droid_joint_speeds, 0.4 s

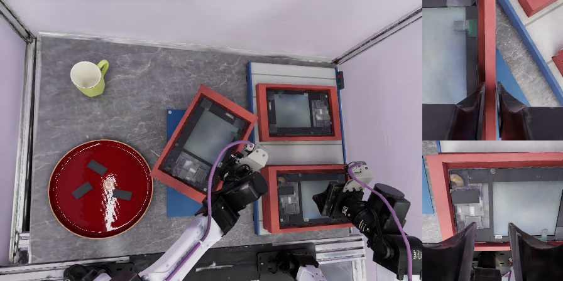R joints -6 68 77 -70 -3 -5, 241 -323 226, 48 1 -87, 1 -100 0, 39. L joints -53 111 86 -16 -19 -16, 346 -86 128, 68 -38 -63, -48 -87 1, 12. Camera 307 171 900, 13 -23 -96, -1 -97 23

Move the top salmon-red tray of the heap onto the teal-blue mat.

[0.00, 0.00, 0.00, 0.00, 0.00, 0.00, 0.53, -0.18, 0.49, 0.69, -0.68, -0.50, -0.75, 1.00]
